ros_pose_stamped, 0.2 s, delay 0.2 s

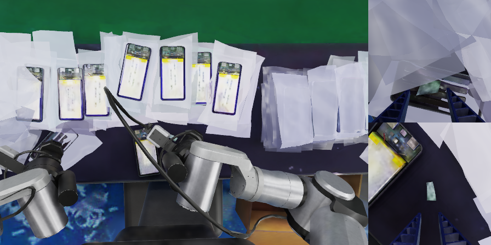R 161 -38 36, 8 18 -98, 80 -59 -4, 25. L 150 331 36, 21 37 -91, 87 -50 -1, 51. Camera 290 -15 839, -8 -5 -100, -2 -100 5
right_pose: {position: {x: 0.1613, y: -0.0380, z: 0.0363}, orientation: {x: -0.890, y: -0.446, z: -0.073, w: 0.062}}
right_gripper: {position: 0.0247}
left_pose: {position: {x: 0.1496, y: 0.3310, z: 0.0357}, orientation: {x: -0.846, y: -0.489, z: -0.185, w: 0.110}}
left_gripper: {position: 0.0514}

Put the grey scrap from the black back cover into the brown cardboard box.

right_pose: {position: {x: 0.1703, y: -0.0256, z: 0.0305}, orientation: {x: -0.892, y: -0.442, z: -0.079, w: 0.050}}
left_pose: {position: {x: 0.1496, y: 0.3308, z: 0.0358}, orientation: {x: -0.846, y: -0.488, z: -0.185, w: 0.110}}
left_gripper: {position: 0.0520}
